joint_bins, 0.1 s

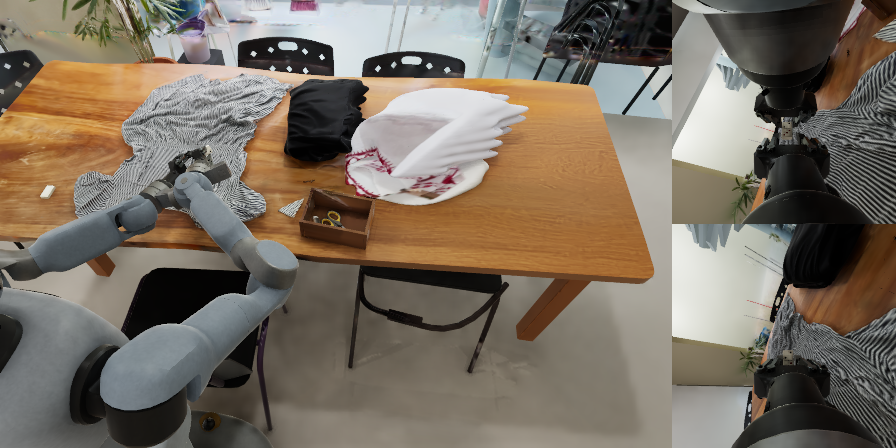R joints -1 78 -42 65 133 24 25, 781 74 125, 87 31 -38, -26 -37 -89, 25. L joints 18 -62 28 -76 12 26 -12, 767 93 119, 97 -18 -15, -20 -36 -91, 39. Camera -118 -487 1035, 60 10 -80, 17 -99 0

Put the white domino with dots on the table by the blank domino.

128 128 128 128 128 128 128 33 129 126 125 130 132 127 131 93
